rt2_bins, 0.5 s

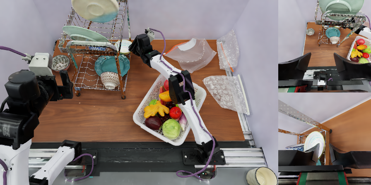R 634 39 83, 85 29 -44, -4 -80 -60, 37. L 185 295 388, 91 0 -42, -1 -100 -1, 86. Camera -171 13 954, 49 -1 -87, 0 -100 1

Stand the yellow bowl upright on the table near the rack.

0 128 128 128 128 128 128 161 128 128 128 128 128 128 0
